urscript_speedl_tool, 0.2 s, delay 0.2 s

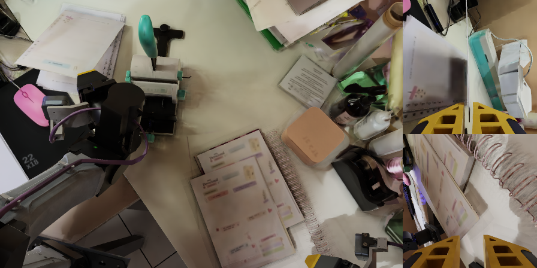R 219 710 -87, -65 61 45, 49 79 -36, 16. L -227 644 266, -54 31 78, 11 -90 43, 3. Camera 758, 0 97 23, 100 0 0

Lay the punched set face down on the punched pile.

speedl(in_tool([0.000, 0.000, 0.000, 0.00, 0.00, 0.00]), a=5) # right
rq_move(211) # right
speedl(in_tool([-0.030, -0.078, 0.043, 0.49, -0.51, -0.04]), a=5) # left
rq_move(197) # left
